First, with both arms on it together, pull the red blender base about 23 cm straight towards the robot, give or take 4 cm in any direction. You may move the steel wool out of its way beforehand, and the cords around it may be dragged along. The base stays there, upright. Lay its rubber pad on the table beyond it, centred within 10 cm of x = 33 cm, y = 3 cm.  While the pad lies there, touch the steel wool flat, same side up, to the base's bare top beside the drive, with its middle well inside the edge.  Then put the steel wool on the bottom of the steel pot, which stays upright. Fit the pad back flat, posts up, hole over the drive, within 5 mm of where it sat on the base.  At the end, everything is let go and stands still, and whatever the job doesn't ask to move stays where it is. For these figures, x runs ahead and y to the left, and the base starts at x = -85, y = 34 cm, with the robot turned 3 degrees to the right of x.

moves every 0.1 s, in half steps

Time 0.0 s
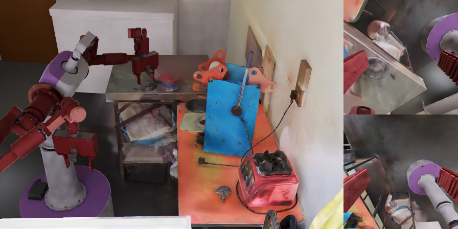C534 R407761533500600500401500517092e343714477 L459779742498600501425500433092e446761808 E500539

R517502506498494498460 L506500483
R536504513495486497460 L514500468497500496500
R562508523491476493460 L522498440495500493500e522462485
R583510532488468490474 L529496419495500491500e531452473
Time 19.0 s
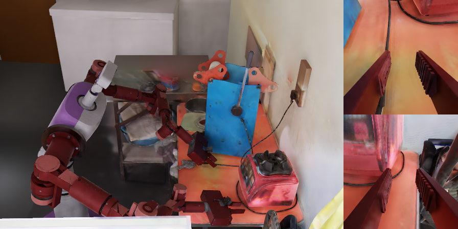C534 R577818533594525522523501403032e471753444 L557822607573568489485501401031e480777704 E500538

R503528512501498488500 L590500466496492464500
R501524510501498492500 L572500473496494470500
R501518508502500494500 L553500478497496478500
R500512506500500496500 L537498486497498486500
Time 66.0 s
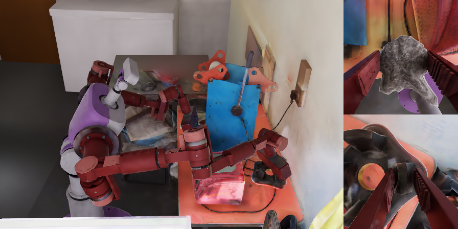C534 R616795554537591520547500412025e523707478 L531792613529595493483498401056e488775687 E500539

R498608500 L527438470498504500490
R498606500 L528446462500504500490e530434474
R498604500 L532454454502504502490e529428470
R498586500 L535462447502504502490
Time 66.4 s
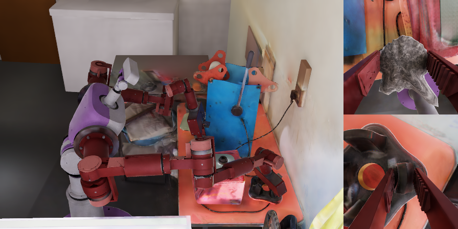C534 R615818553537591519547500412025e526718479 L537782605527596493480498402056e493763680 E500539

R498566500 L533472445502506500490
R500544500 L531480444
R500532500 L529486448502504502490
R500524500 L523490455e510446473
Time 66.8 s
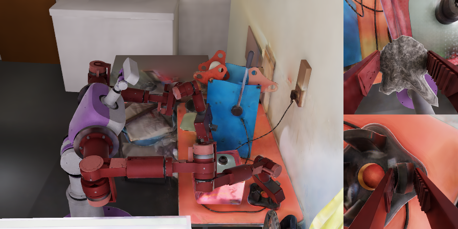C534 R615827553537591519547500412025e526723480 L543779594526596493477499403056e496754670 E500539

R500522500 L522492461502502500490e509446483
R500512500500500500527 L519492469
R500504502500500500527 L514496474502502500490
R500502502500500500511 L511498481
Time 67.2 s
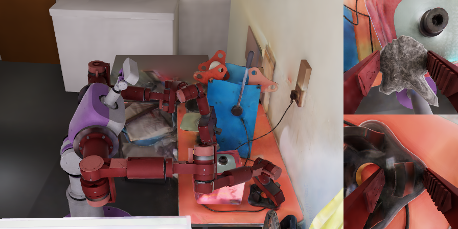C534 R616829553537591520547500411051e526724480 L547778587525597494475500403056e497747666 E500539

L508498485e502468500
R496492497 L503498492e503468509
R492482497 L502496500
R489472494
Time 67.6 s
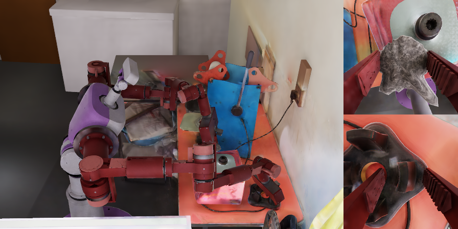C534 R614826553537591520547500412051e526722479 L548777586525597494475500403056e497742666 E500539

R487464492
R489468492 Le502478512
R491476494e497490483 Le502474514
R496488497e500500490
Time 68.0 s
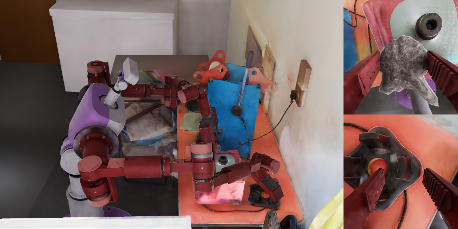C534 R612820551537591520547500412051e525718476 L548777586525597494475500403056e498740667 E500539

hold
hold
hold
L500502502500492500490
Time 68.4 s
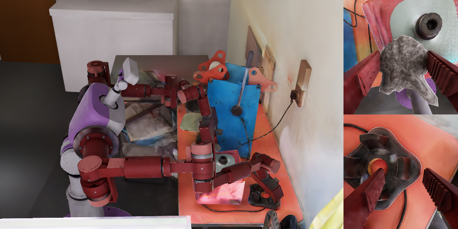C534 R612820551537591520547500412051e525718475 L548777586525597494476500403056e498739667 E500539

L498502500500484500490
L498504500500472500490
L496504499500460500490e500476486
L494504499500448500490e499468480
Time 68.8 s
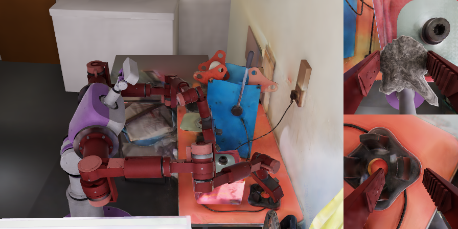C534 R612820551537591520547500412051e525718475 L547778586526597500503500400056e497737664 E500539

L496504499500442500490
L496506499500448500490
L496504499500456500490
L496512499500472500490e498480488
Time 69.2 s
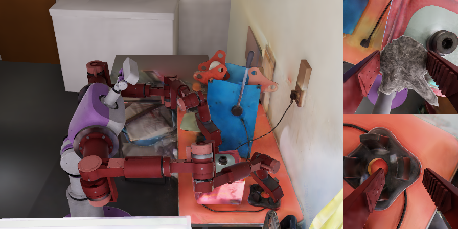C534 R612820551537591520547500412051e525718475 L546780585524597510540500408056e497735658 E500539

L496524499502484500490e498482498
L502524502502492500490
L500520500
L500516500
